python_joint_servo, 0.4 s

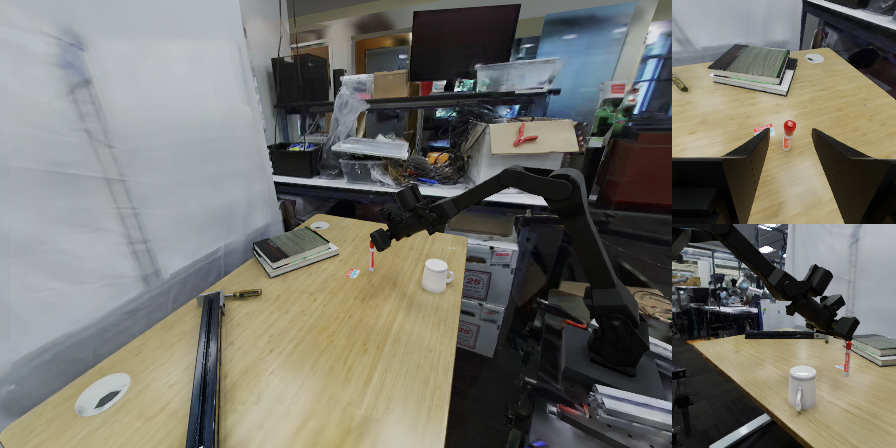R joints -6 121 81 5 0 -1, 575 -64 138, 81 -9 -58, -11 -99 1, 48. Camera 181 636 545, 58 -71 -40, -78 -62 -4
arm.servo_j([-0.109, 2.113, 1.414, 0.084, 0.004, -0.011])
arm.gripper.move(0.048)

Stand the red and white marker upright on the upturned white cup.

arm.servo_j([-0.110, 2.171, 1.419, 0.138, 0.002, -0.011])
arm.gripper.move(0.043)
